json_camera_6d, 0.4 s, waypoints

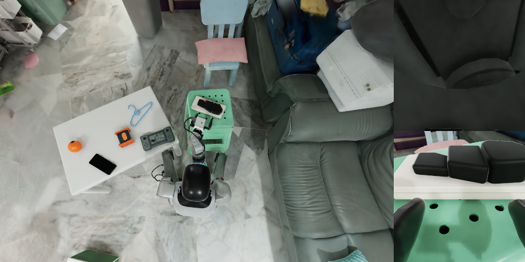R 42 -77 1001, 36 -75 56, 93 35 -13, 78. L -211 318 1371, -3 1 100, 100 6 3, 78. Camera 1549, 1 -34 -94
{"right": {"position": [0.042, -0.077, 1.001], "rotation": [0.099, -0.562, -0.821, 0.928, 0.351, -0.128], "gripper": 0.078}, "left": {"position": [-0.211, 0.318, 1.371], "rotation": [0.063, -0.998, 0.007, 0.998, 0.064, 0.028], "gripper": 0.078}}

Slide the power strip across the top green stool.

{"right": {"position": [0.043, -0.079, 0.998], "rotation": [0.098, -0.559, -0.824, 0.925, 0.357, -0.132], "gripper": 0.078}, "left": {"position": [-0.211, 0.318, 1.371], "rotation": [0.063, -0.998, 0.007, 0.998, 0.064, 0.028], "gripper": 0.078}}
